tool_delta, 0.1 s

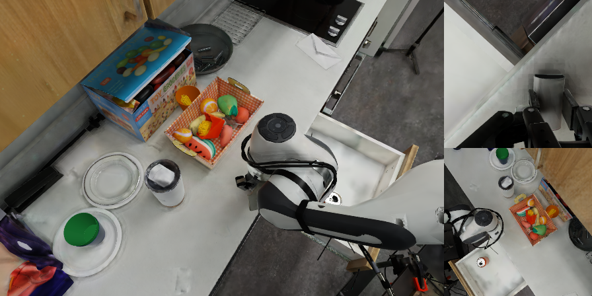R 106 791 267, 1 100 0, -98 1 -19, 27. Camera 1004, 0 89 45, 100 0 0

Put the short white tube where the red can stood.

R500500503499501499473
